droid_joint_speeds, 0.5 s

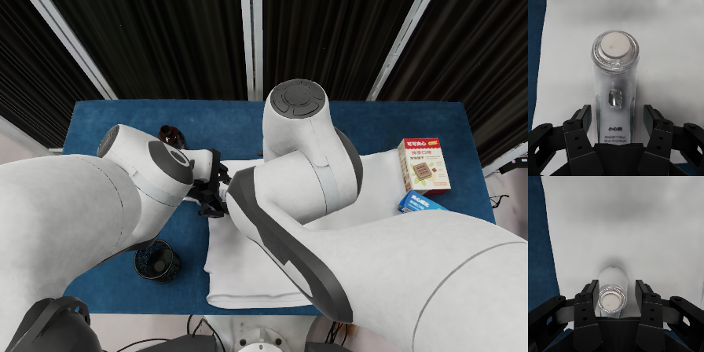R joints 1 -2 26 -137 1 136 67, 438 -31 182, 0 0 -100, -100 -7 0, 42. L joints -33 11 24 -143 -67 137 91, 441 94 82, 0 -57 -82, -100 -1 1, 58. Camera 191 -2 857, 37 2 -93, 6 -100 0

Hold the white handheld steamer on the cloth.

[0.00, 0.00, 0.00, 0.00, 0.00, 0.00, 0.00, 0.51, -0.04, 0.00, 0.04, 0.00, 0.01, 0.00, -0.01, 1.00]
